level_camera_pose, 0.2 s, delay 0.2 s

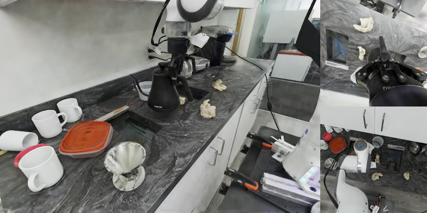R 56 228 602, -3 100 0, -38 -1 -93, 20. Camera 402, -2 50 87, 100 4 0
R514557401497600500462499407020

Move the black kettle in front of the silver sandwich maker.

R514557401497600501462500407000
